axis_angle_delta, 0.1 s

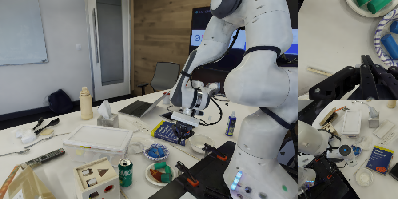R 375 -123 111, 3 22 -98, 91 39 11, 3. Camera -111 556 653, 69 -63 -34, -67 -75 3

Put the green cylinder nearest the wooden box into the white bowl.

position: 0.0 1.6 -0.5; rotation: -0.49 0.70 -0.52 9.7; gripper: 4.0
